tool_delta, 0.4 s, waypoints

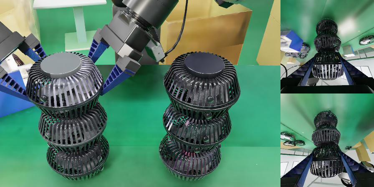R -199 357 462, 64 75 -17, 24 1 97, 86. L -93 355 478, -56 77 -32, 48 -1 -88, 86. Camera 596, 0 63 77, 100 0 0

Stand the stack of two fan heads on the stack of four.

R501500504500500500499 L501498502501500500499
